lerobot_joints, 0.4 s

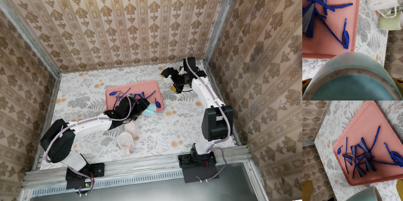R joints 1 91 78 -39 -33 51, 400 -187 212, 47 57 -67, -38 -56 -74, 92. L joints -53 91 52 3 -2 -76, 291 -36 129, 54 -60 -59, 19 -60 78, 78. Camera -192 -49 961, 54 -4 -84, -10 -100 -2
{"right_j1.pos": 1.4, "right_j2.pos": 90.6, "right_j3.pos": 77.6, "right_j4.pos": -39.2, "right_j5.pos": -33.3, "right_j6.pos": 50.9, "right_grip.pos": 99, "left_j1.pos": -53.2, "left_j2.pos": 91.4, "left_j3.pos": 52.2, "left_j4.pos": 3.0, "left_j5.pos": -1.9, "left_j6.pos": -75.6, "left_grip.pos": 84}

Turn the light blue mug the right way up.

{"right_j1.pos": 5.0, "right_j2.pos": 83.4, "right_j3.pos": 67.6, "right_j4.pos": -24.2, "right_j5.pos": -41.8, "right_j6.pos": 63.7, "right_grip.pos": 100, "left_j1.pos": -47.0, "left_j2.pos": 88.9, "left_j3.pos": 48.3, "left_j4.pos": 26.7, "left_j5.pos": 6.6, "left_j6.pos": -79.1, "left_grip.pos": 39}
